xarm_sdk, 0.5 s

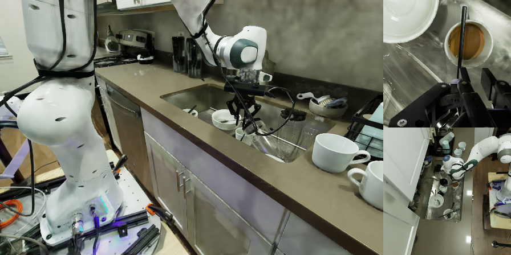R 552 -95 -16, -8 -3 -100, -43 90 0, 22. Camera -19 -494 348, 54 68 -50, 78 -63 -2
arm.set_servo_cartesian([551.6, -95.3, -16.3, 179.9, -4.8, -154.5])
arm.set_gripper_position(214)

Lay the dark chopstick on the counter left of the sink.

arm.set_servo_cartesian([527.7, -108.8, -72.7, 179.7, -4.1, -157.1])
arm.set_gripper_position(218)
